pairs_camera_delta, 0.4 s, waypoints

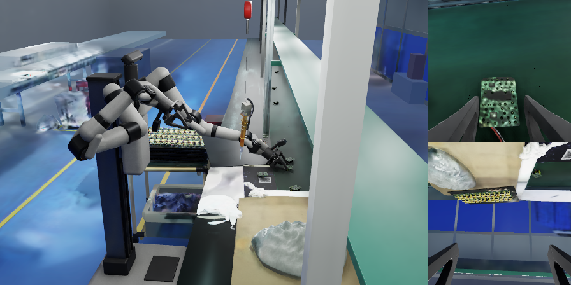R -103 -75 1521, 78 62 12, 12 -33 94, 89. L 358 119 1955, 81 59 -4, -28 33 -90, 44. Camera 804, 0 -94 -34

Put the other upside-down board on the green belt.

R: grip=-1 | L: position x=-10 y=-26 z=-4 rotation rx=-0.4 ry=+0.0 rz=-0.8 grip=+16
